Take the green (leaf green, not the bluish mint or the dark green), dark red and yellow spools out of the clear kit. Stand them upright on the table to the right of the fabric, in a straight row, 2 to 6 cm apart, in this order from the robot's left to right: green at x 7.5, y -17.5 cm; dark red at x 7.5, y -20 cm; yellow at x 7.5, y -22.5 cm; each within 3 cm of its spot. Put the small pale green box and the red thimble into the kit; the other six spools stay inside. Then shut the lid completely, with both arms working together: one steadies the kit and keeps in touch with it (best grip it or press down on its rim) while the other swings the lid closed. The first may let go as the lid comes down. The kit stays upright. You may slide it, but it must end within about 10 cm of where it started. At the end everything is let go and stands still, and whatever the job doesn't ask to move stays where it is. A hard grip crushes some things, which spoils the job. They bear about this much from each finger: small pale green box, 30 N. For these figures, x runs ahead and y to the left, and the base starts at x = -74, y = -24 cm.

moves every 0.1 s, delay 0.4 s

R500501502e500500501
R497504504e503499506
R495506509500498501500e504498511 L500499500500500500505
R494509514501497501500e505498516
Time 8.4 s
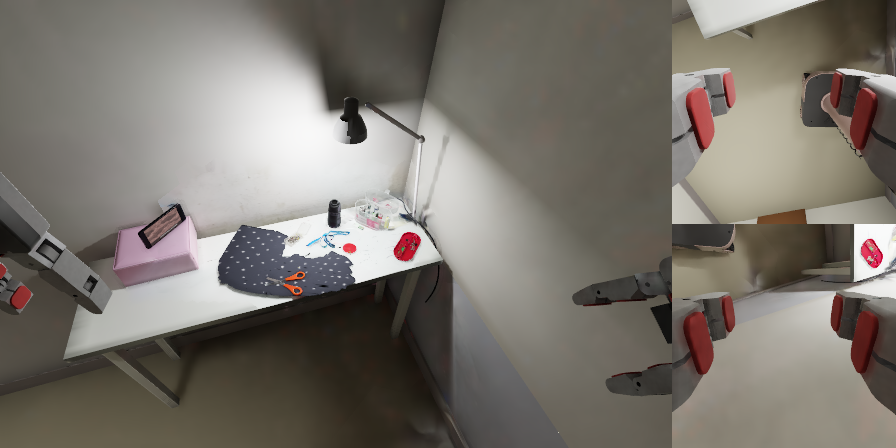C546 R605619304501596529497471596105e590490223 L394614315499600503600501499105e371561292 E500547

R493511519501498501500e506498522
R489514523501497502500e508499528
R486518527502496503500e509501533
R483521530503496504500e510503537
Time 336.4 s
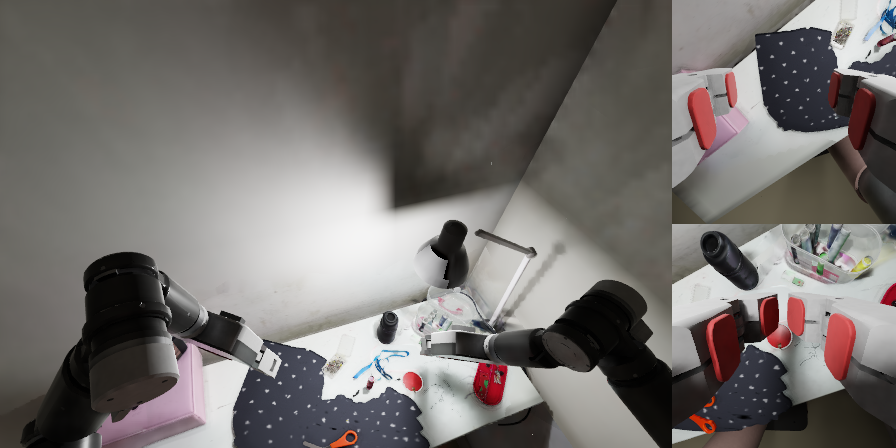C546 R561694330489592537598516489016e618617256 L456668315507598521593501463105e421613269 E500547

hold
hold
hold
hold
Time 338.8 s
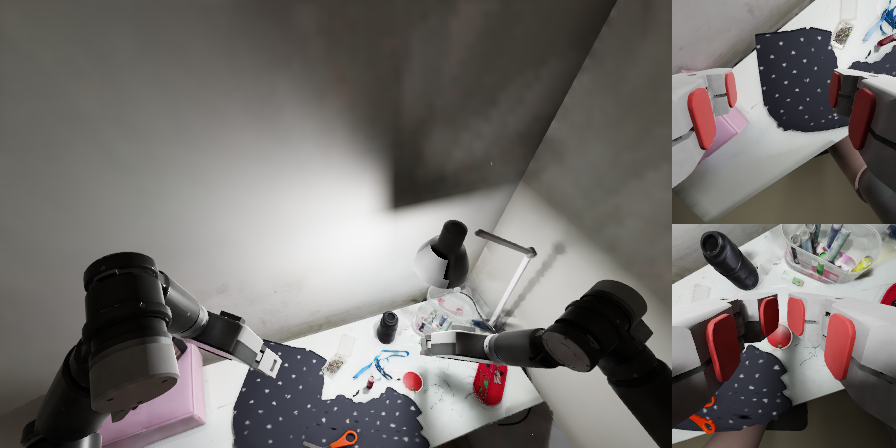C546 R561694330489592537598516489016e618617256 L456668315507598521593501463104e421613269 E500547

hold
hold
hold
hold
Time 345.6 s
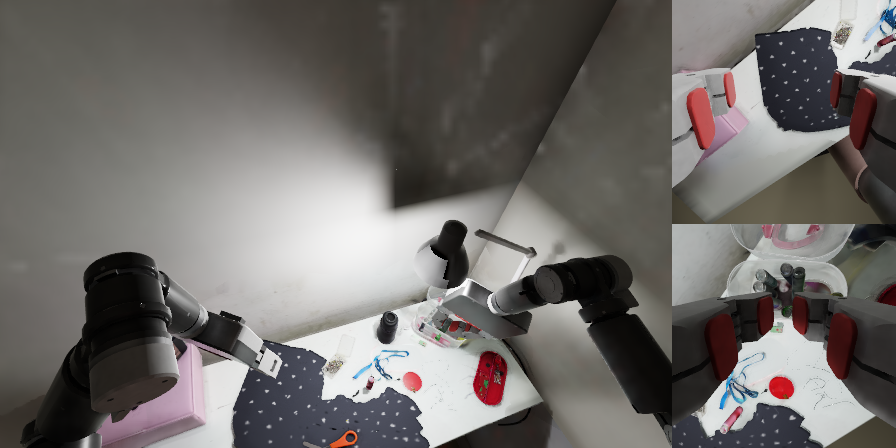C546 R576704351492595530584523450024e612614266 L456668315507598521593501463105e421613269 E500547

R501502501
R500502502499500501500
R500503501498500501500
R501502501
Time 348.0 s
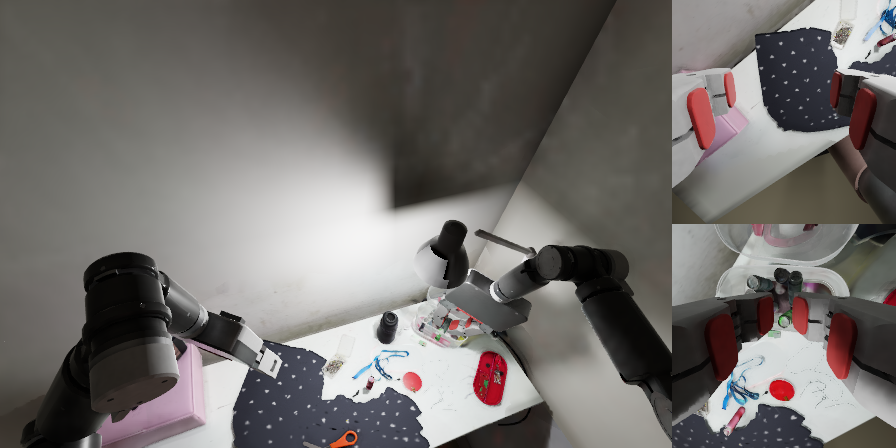C546 R578709354487597521582523447024e609610273 L456668315507598521593501463105e421613269 E500547

hold
hold
hold
hold
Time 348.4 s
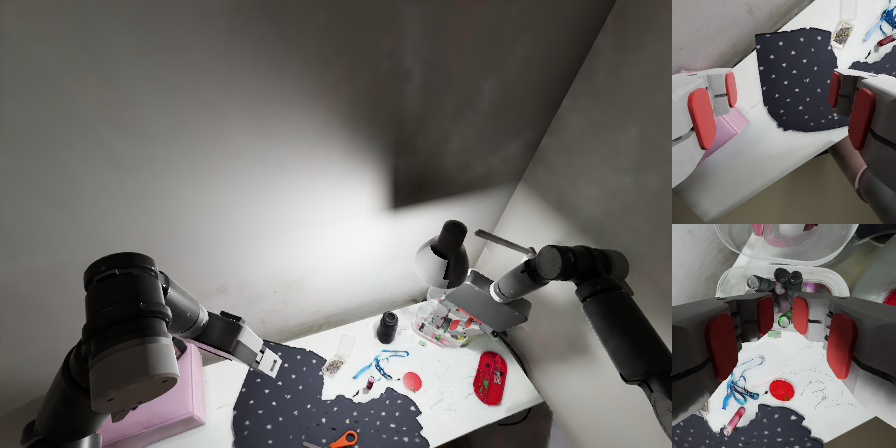C546 R578709354487597521582523447024e609610273 L456668315507598521593501463105e421613269 E500547

hold
hold
hold
hold
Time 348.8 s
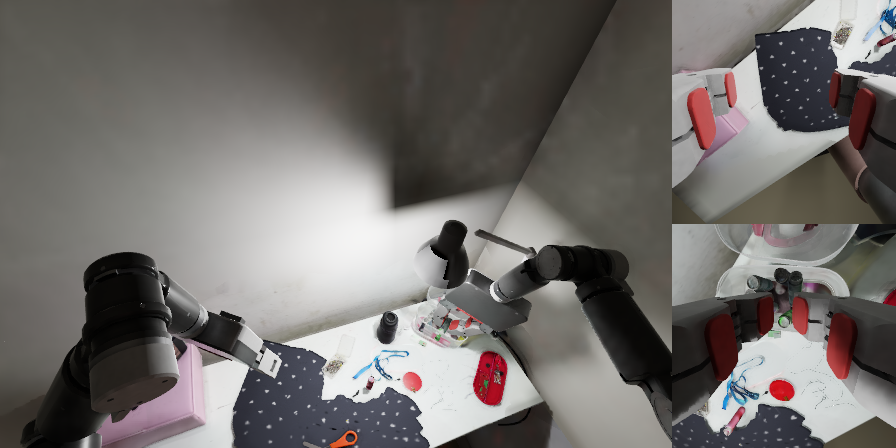C546 R578708354487597521582523447024e609610273 L456668315507598521593501463105e421613269 E500547

hold
hold
hold
hold
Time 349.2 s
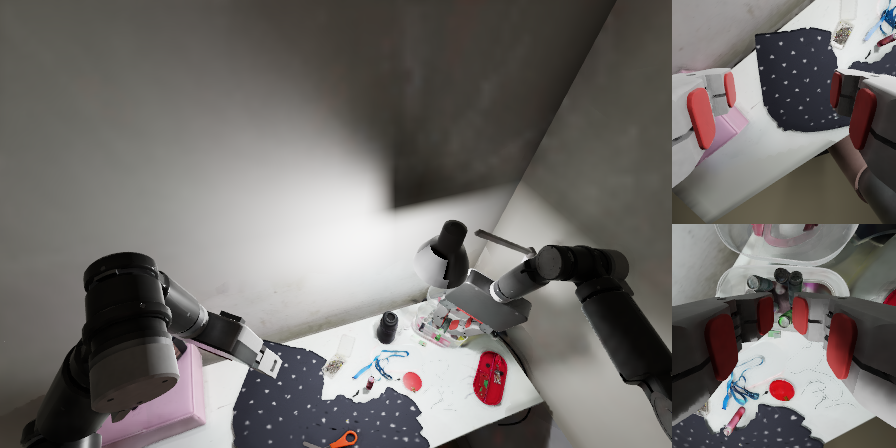C546 R578708354487597521582523447024e609610273 L456668315507598521593501463105e421613269 E500547

hold
hold
hold
hold
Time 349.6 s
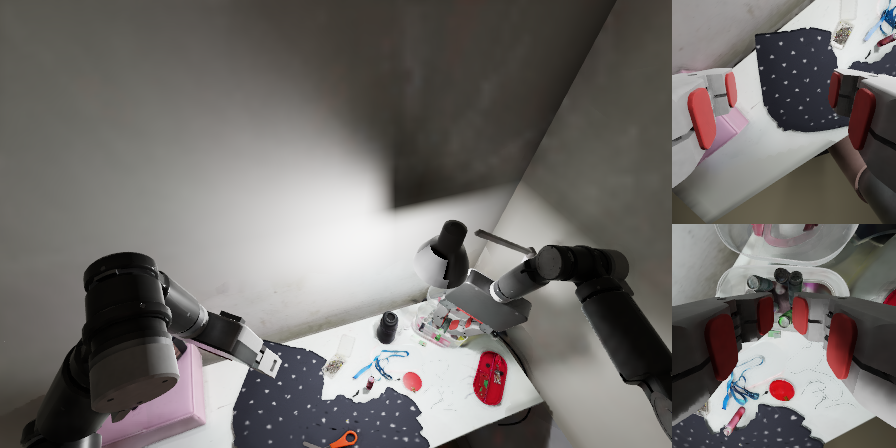C546 R578708354487597521582523447024e609610273 L456668315507598521593501463105e421613269 E500547

hold
hold
hold
hold
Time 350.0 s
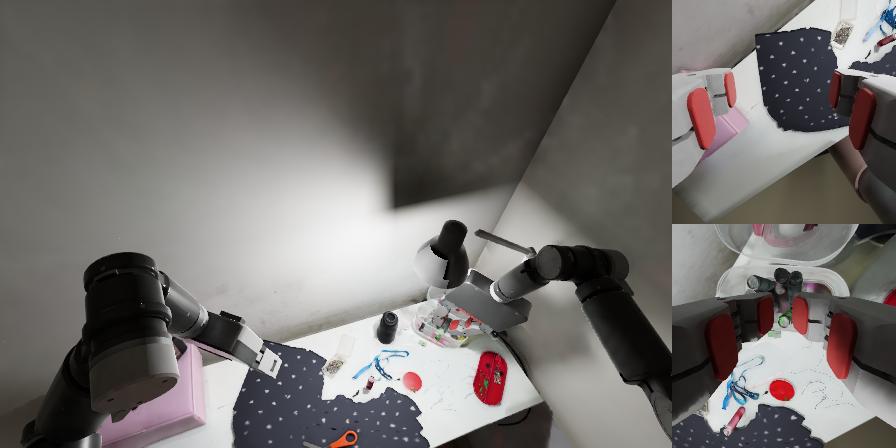C546 R578708354487597521582523447024e609610273 L456668315507598521593501463106e421613269 E500547

hold
hold
hold
hold
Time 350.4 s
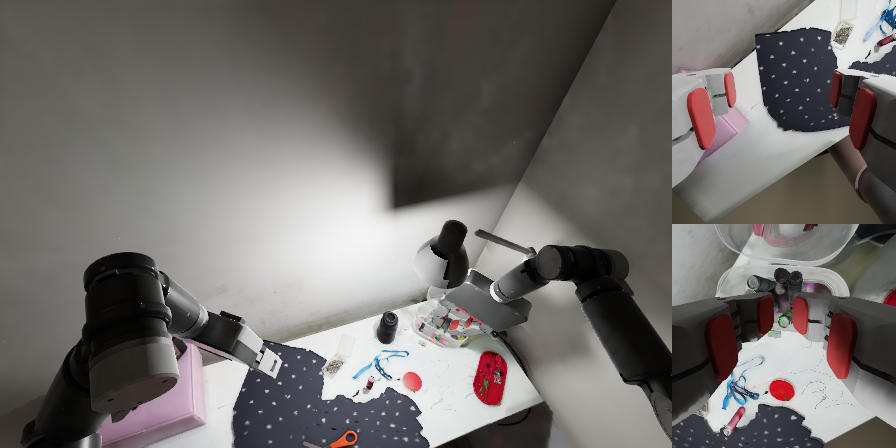C546 R578708354487597521582523447024e609610273 L456668315507598521593501463105e421613269 E500547

hold
hold
hold
hold
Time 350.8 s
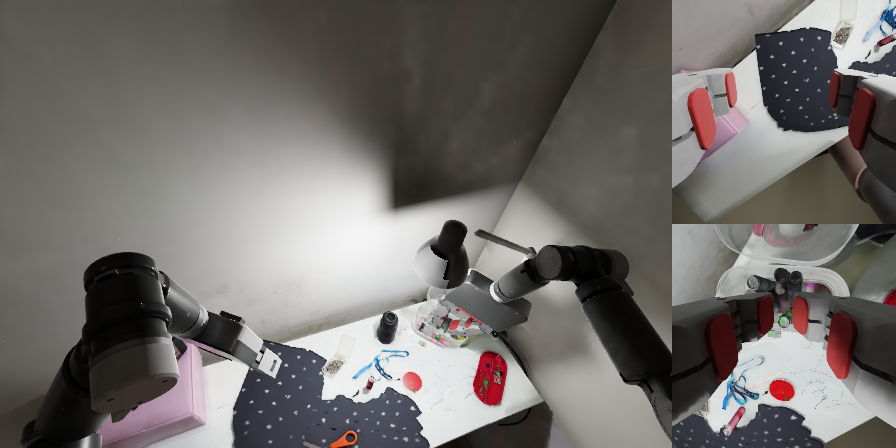C546 R578708354487597521582523447024e609610273 L456668315507598521593501463104e421613269 E500547

hold
hold
hold
hold
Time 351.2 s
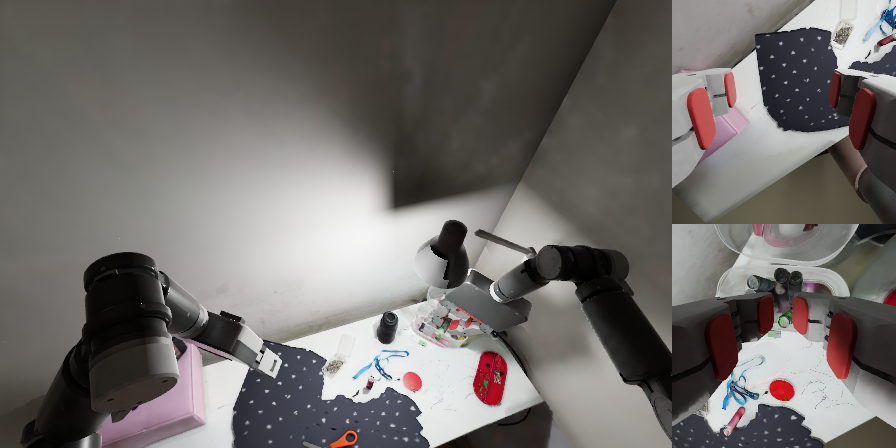C546 R578708354487597521582523447024e609610273 L456668315507598521593501463106e421613269 E500547

hold
hold
hold
hold
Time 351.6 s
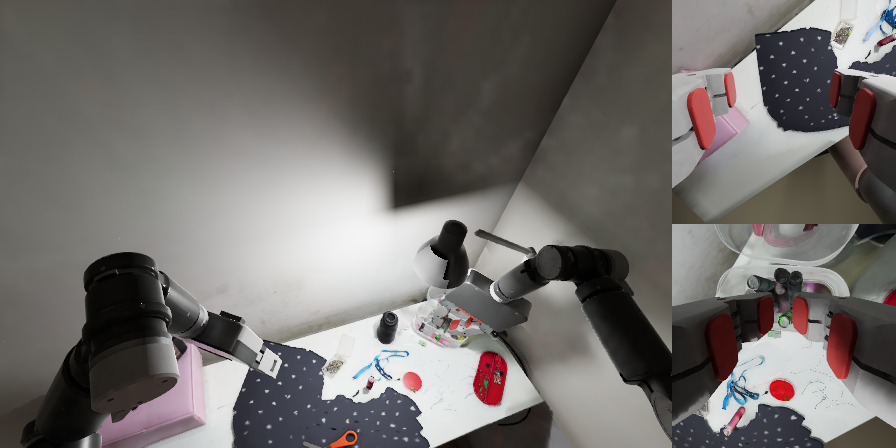C546 R578708354487597521582523447024e609610273 L456668315507598521593501463105e421613269 E500547

hold
hold
hold
hold
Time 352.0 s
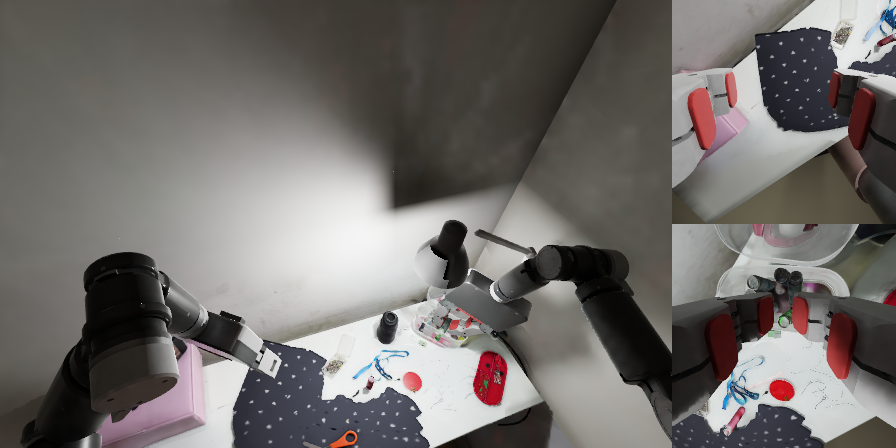C546 R578708354487597521582523447024e609610273 L456668315507598521593501463105e421613269 E500547

hold
hold
hold
hold
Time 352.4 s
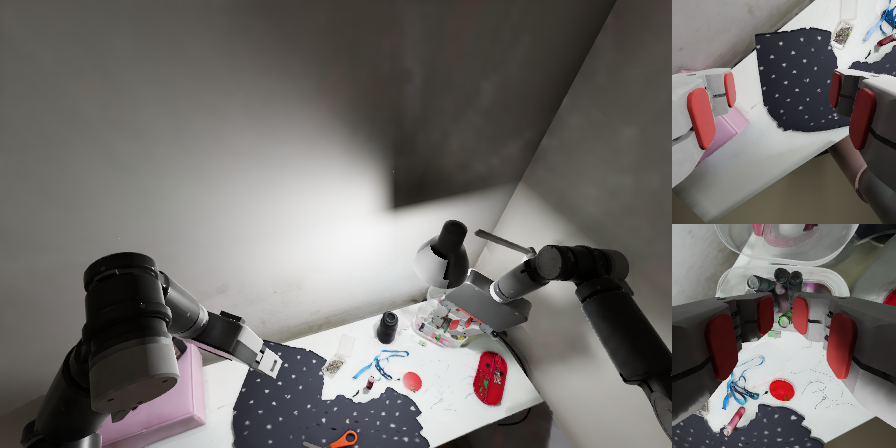C546 R578708354487597521582523447024e609610273 L456668315507598521593501463106e421613269 E500547

hold
hold
hold
hold
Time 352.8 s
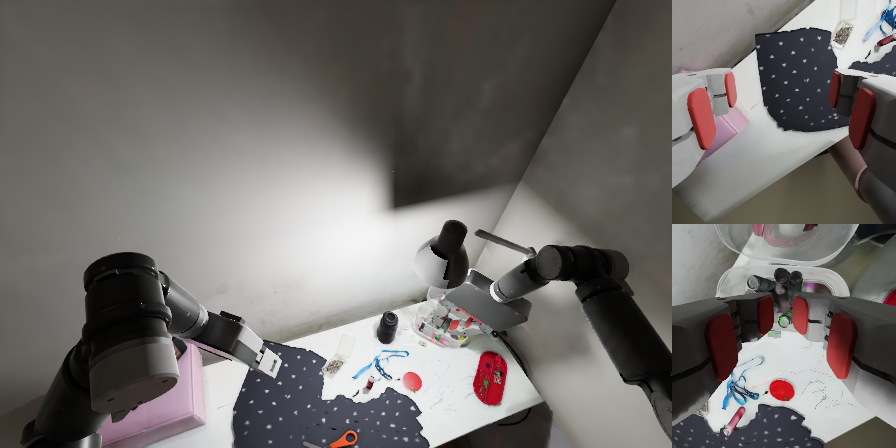C546 R578708354487597521582523447024e609610273 L456668315507598521593501463104e421613269 E500547

hold
hold
hold
hold
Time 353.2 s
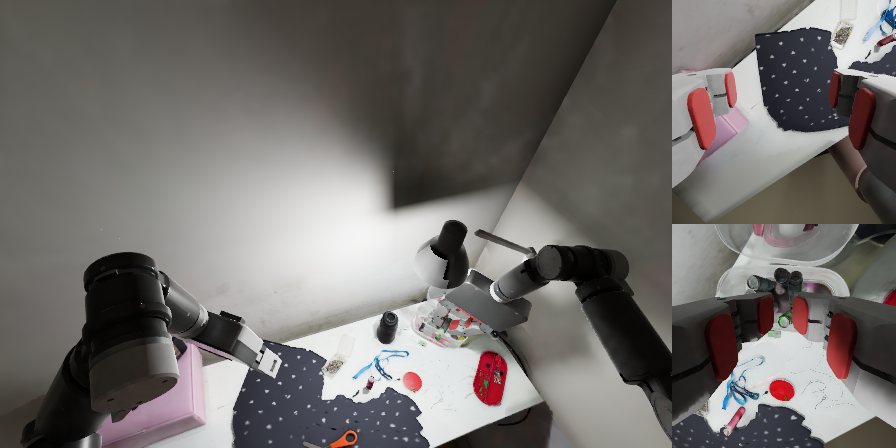C546 R578708354487597521582523447024e609610273 L456668315507598521593501463105e421613269 E500547

hold
hold
hold
hold
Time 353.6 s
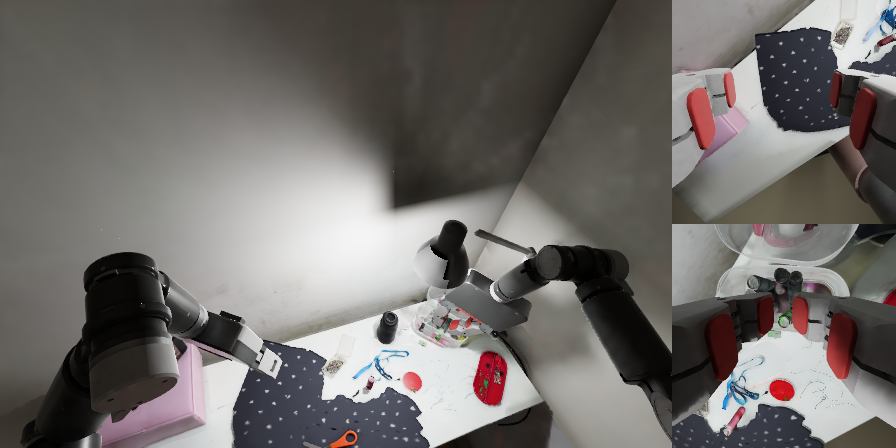C546 R578708354487597521582523447024e609610273 L456668315507598521593501463105e421613269 E500547

hold
hold
hold
hold
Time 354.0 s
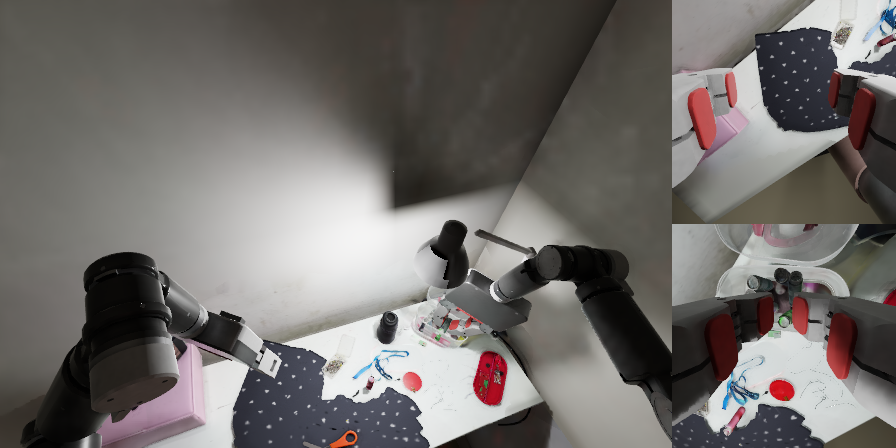C546 R578708354487597521582523447024e609610273 L456668315507598521593501463105e421613269 E500547

hold
hold
hold
hold
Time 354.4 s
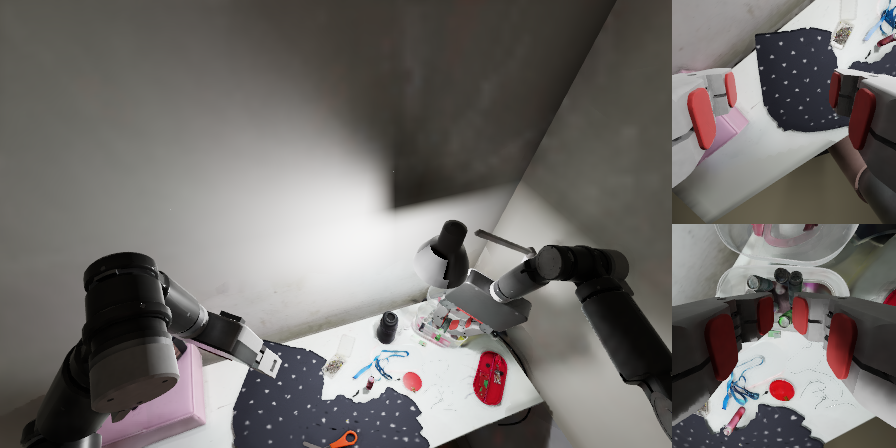C546 R578708354487597521582523447024e609610273 L456668315507598521593501463105e421613269 E500547

hold
hold
hold
hold
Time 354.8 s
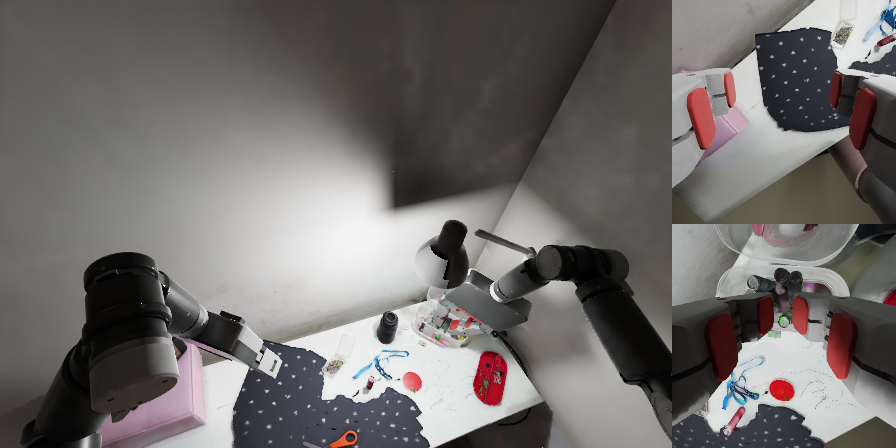C546 R578708354487597521582523447024e609610273 L456668315507598521593501463105e421613269 E500547

hold
hold
hold
hold
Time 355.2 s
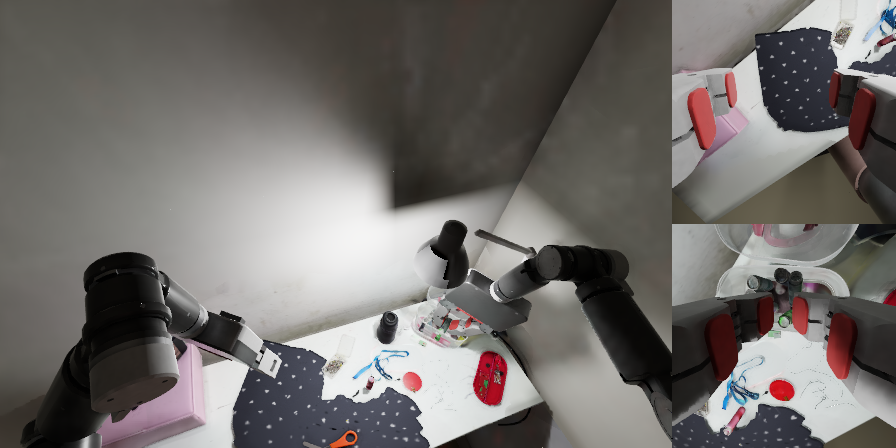C546 R578708354487597521582523447024e609610273 L456668315507598521593501463104e421613269 E500547

hold
hold
hold
hold
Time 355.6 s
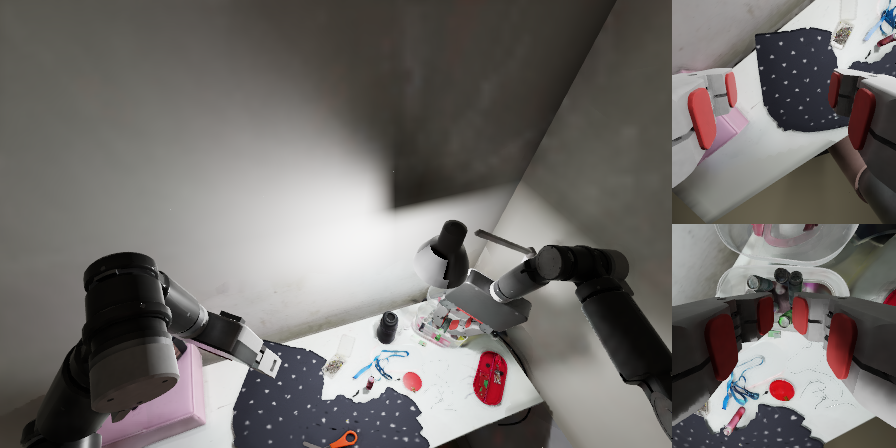C546 R578708354487597521582523447024e609610273 L456668315507598521593501463105e421613269 E500547

hold
hold
hold
hold
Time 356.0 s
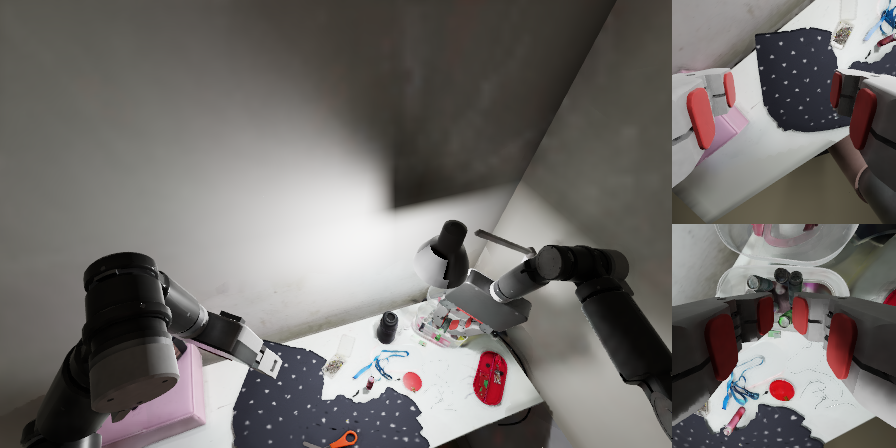C546 R578708354487597521582523447024e609610273 L456668315507598521593501463105e421613269 E500547

hold
hold
hold
hold
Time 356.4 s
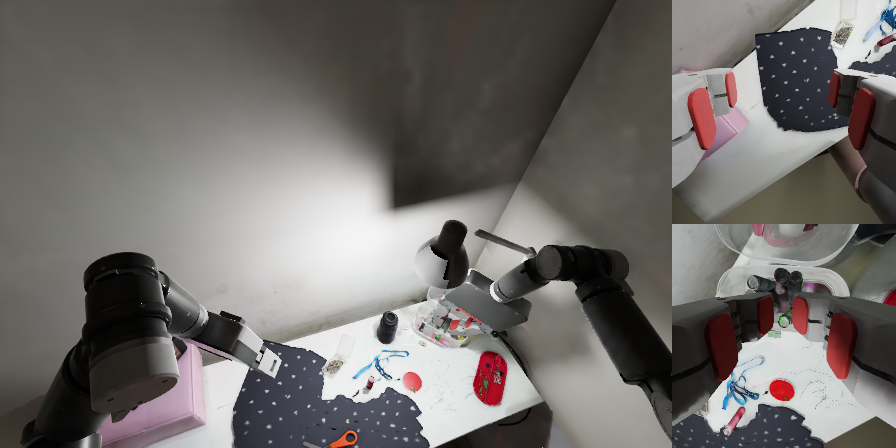C546 R578708354487597521582523447024e609610273 L456668315507598521593501463105e421613269 E500547

hold
hold
hold
hold
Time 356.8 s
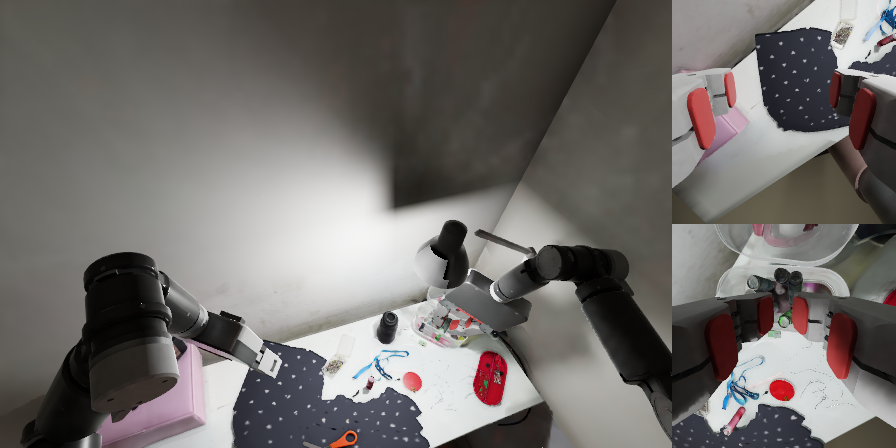C546 R578708354487597521582523447024e609610273 L456668315507598521593501463106e421613269 E500547

hold
hold
hold
hold
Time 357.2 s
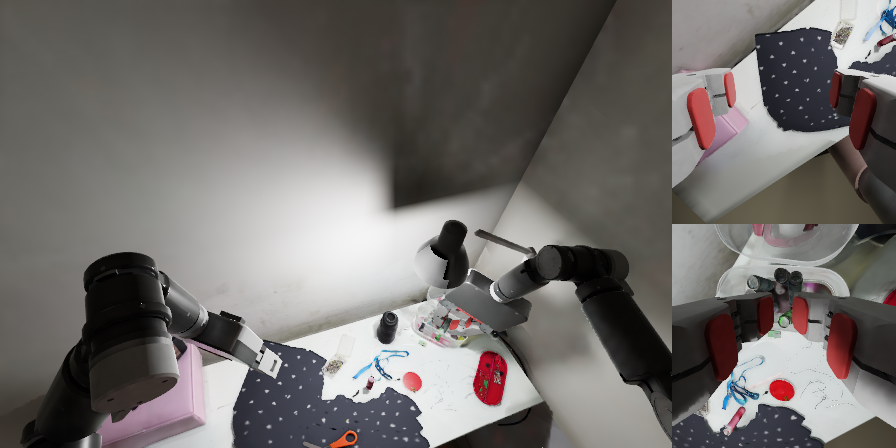C546 R578708354487597521582523447024e609610273 L456668315507598521593501463105e421613269 E500547

hold
hold
hold
hold
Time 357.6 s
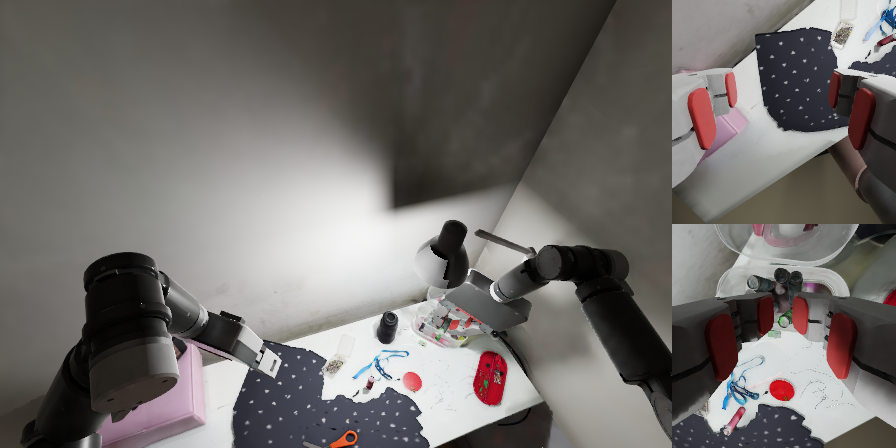C546 R578708354487597521582523447024e609610273 L456668315507598521593501463105e421613269 E500547

hold
hold
hold
hold
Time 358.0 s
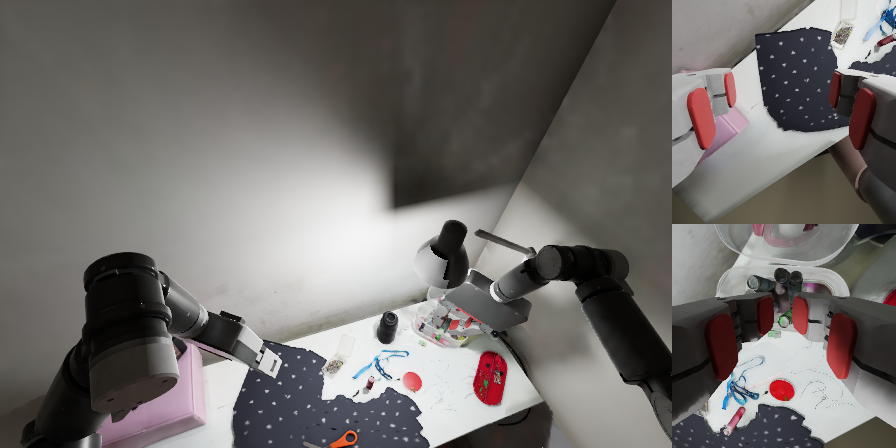C546 R578708354487597521582523447024e609610273 L456668315507598521593501463106e421613269 E500547

hold
hold
hold
hold
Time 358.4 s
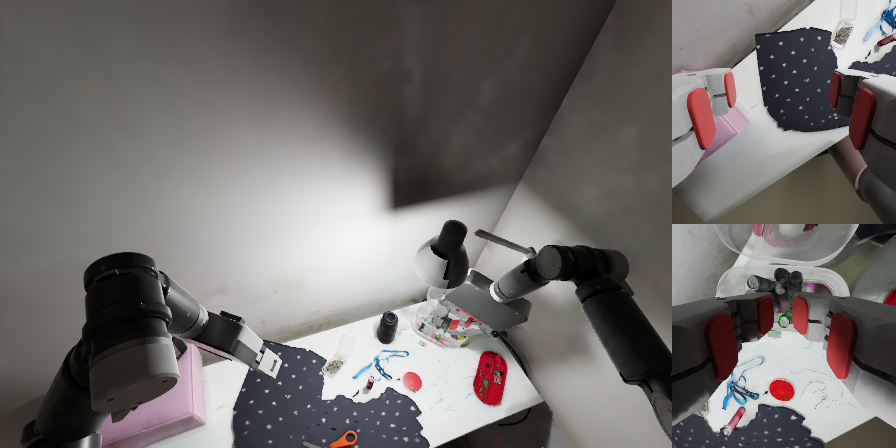C546 R578708354487597521582523447024e609610273 L456668315507598521593501463105e421613269 E500547

R499502500
R498504501
R497504500
R498504500
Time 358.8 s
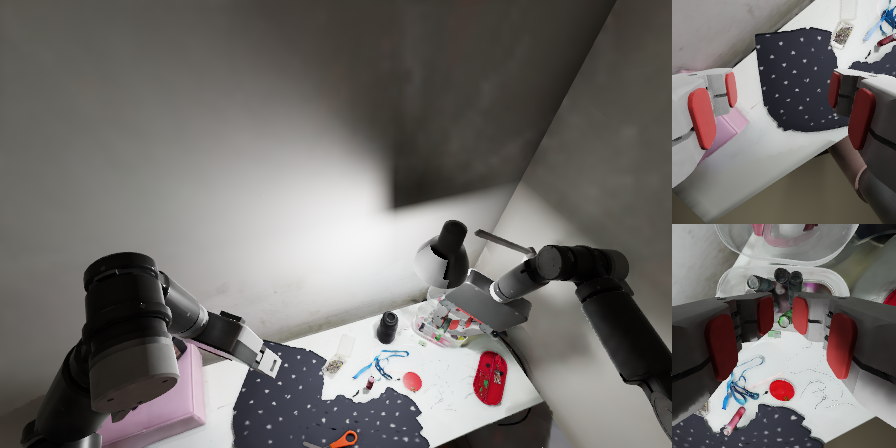C546 R578708354487597521582523447024e609610273 L456668315507598521593501463105e421613269 E500547

R499504500
R500504500
R500503500
R500502500
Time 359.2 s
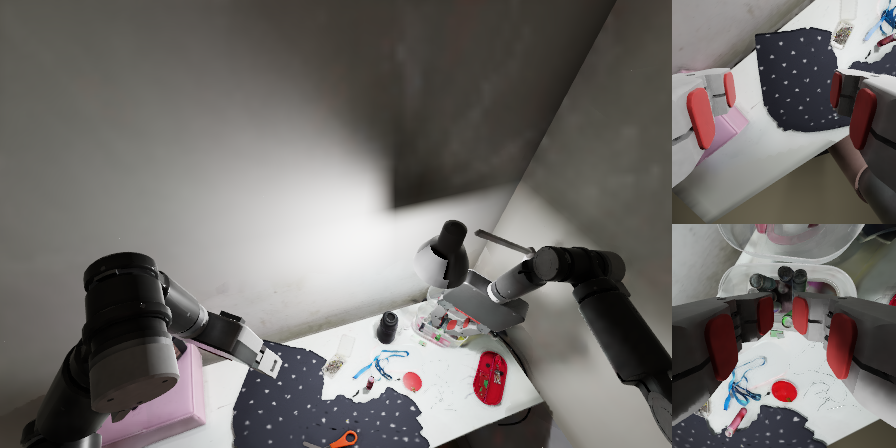C546 R576710354486597522582523447024e608610273 L456668315507598521593501463105e421613269 E500547

R500503500
R500503500
R500502500
R500502500
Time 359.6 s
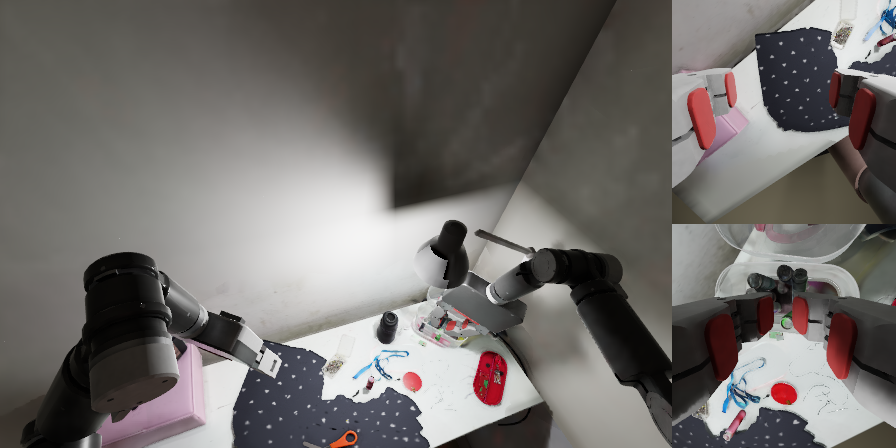C546 R576711354486597522582523447024e608610273 L456668315507598521593501463104e421613269 E500547

R500502499
R500502499
R500502500
R500502500
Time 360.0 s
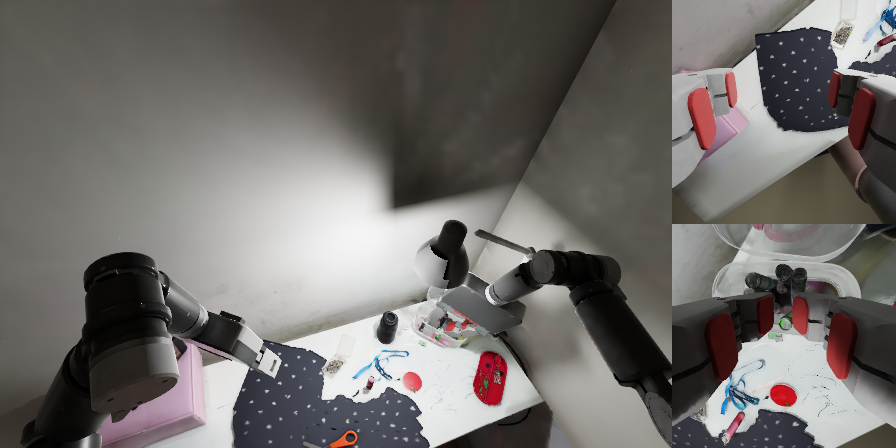C546 R576712354486597522582523447024e608610273 L456668315507598521593501463105e421613269 E500547

R499502500
R499502500
hold
R500502500
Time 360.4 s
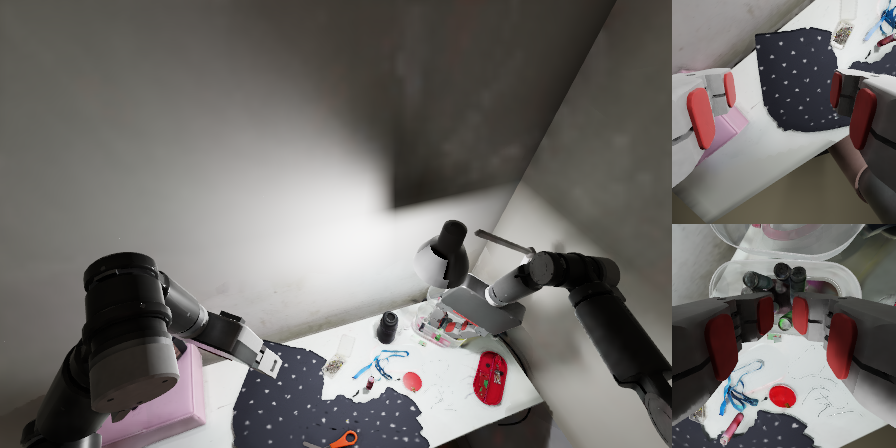C546 R576713354486597522582523447024e607610273 L456668315507598521593501463105e421613269 E500547

R500503500
hold
hold
hold
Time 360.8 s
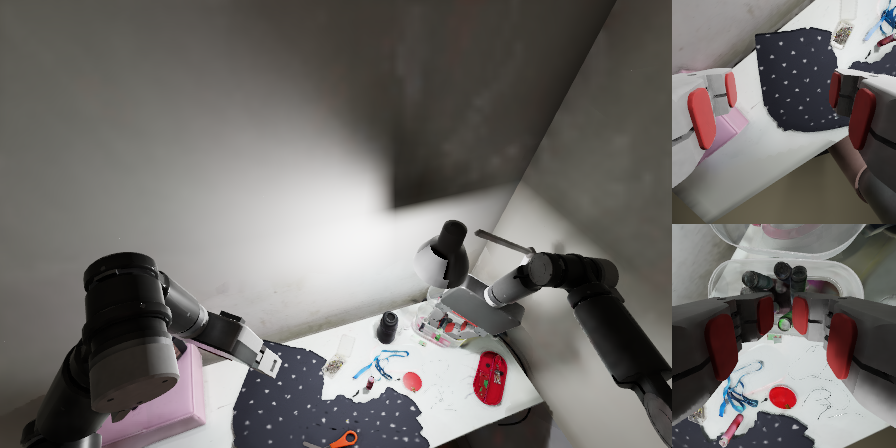C546 R576714354486597522582523447024e607610273 L456668315507598521593501463104e421613269 E500547

hold
hold
hold
hold
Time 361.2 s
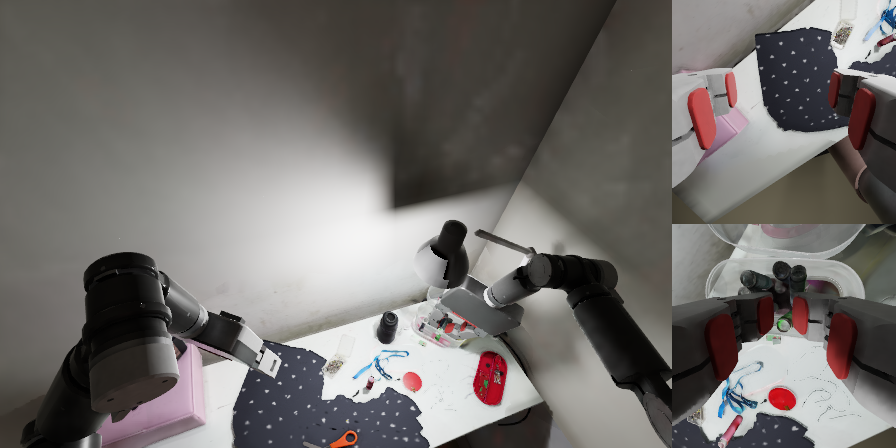C546 R576714354486597522582523447024e607610273 L456668315507598521593501463105e421613269 E500547

hold
hold
hold
hold
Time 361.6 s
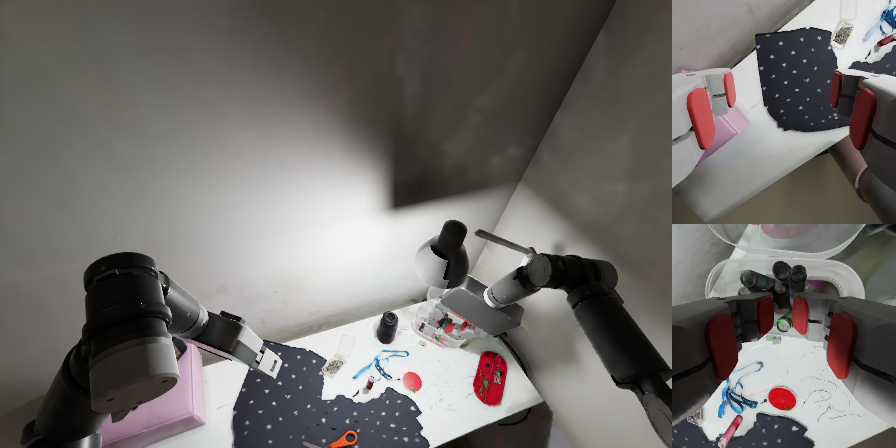C546 R576714354486597522582523447024e607610273 L456668315507598521593501463105e421613269 E500547

hold
hold
hold
hold
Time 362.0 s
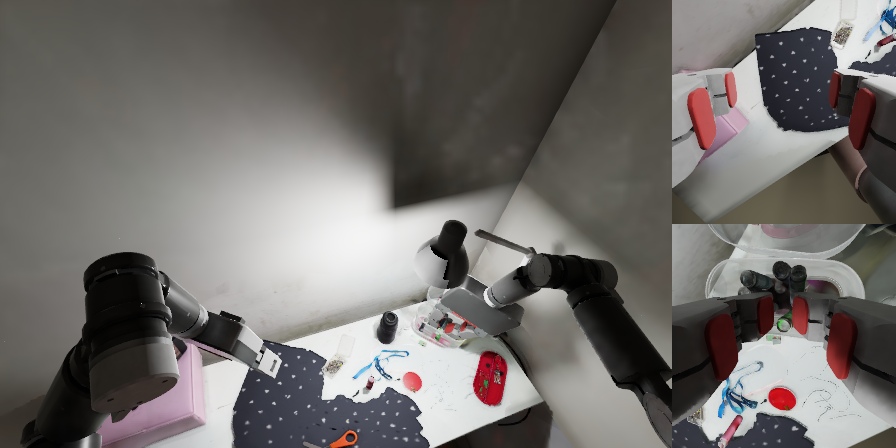C546 R576714354486597522582523447024e607610273 L456668315507598521593501463104e421613269 E500547

hold
hold
hold
hold
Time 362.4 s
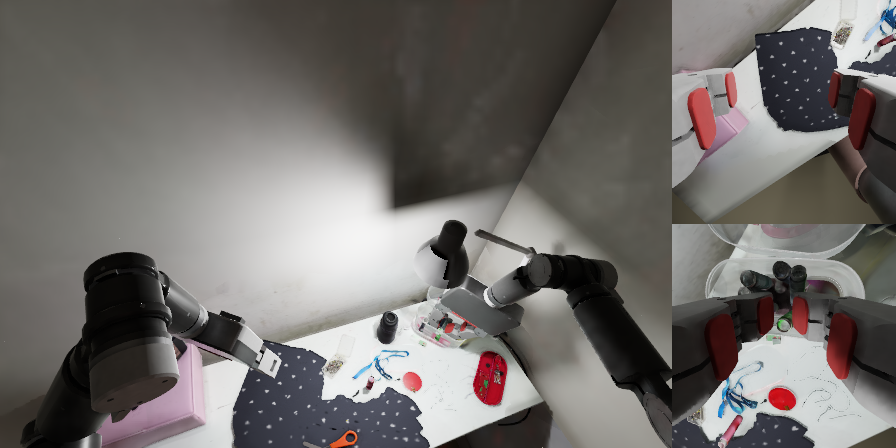C546 R576714354486597522582523447024e607610273 L456668315507598521593501463105e421613269 E500547

hold
hold
hold
hold
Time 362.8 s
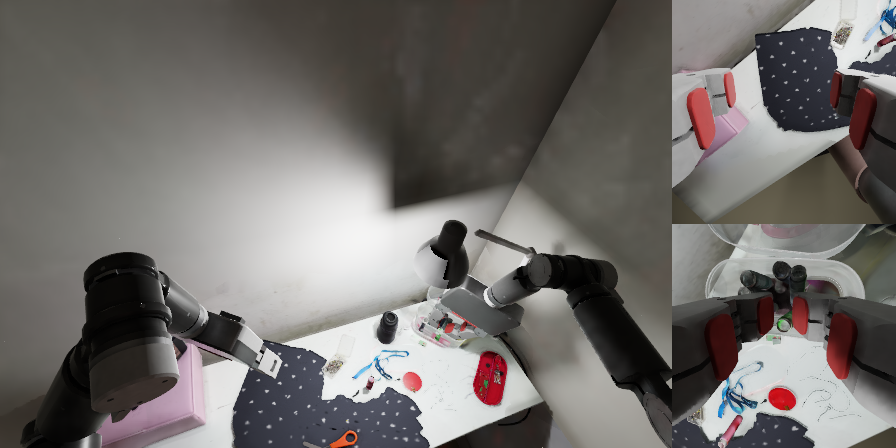C546 R576714354486597522582523447024e607610273 L456668315507598521593501463105e421613269 E500547

hold
hold
hold
hold
